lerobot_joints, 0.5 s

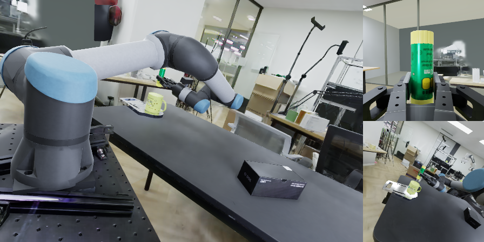R joints -163 -19 40 29 -16 131, 513 545 190, -45 87 20, 89 46 0, 28. Camera -49 -440 349, 59 75 -30, 80 -53 27
{"j1.pos": -163.1, "j2.pos": -18.8, "j3.pos": 39.8, "j4.pos": 28.8, "j5.pos": -15.8, "j6.pos": 131.2, "grip.pos": 33}

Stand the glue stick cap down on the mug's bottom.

{"j1.pos": -163.1, "j2.pos": -16.6, "j3.pos": 39.5, "j4.pos": 26.9, "j5.pos": -15.8, "j6.pos": 131.2, "grip.pos": 0}
